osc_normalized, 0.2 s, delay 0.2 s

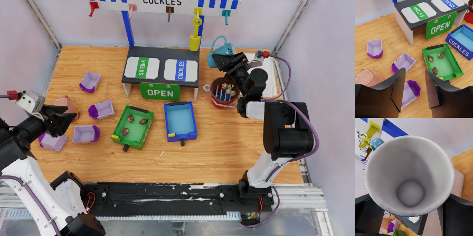R 479 -214 210, 92 39 10, 30 -49 -82, 75. L 214 295 259, 84 -50 -21, -52 -86 -1, 35. Camera -112 -39 855, 46 -1 -89, 0 -100 2

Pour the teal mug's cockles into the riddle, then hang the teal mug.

[0.019, -0.029, 0.131, 0.012, -0.115, -0.053, -0.51, 0.000, 0.000, 0.000, 0.000, 0.000, 0.000, 0.15]
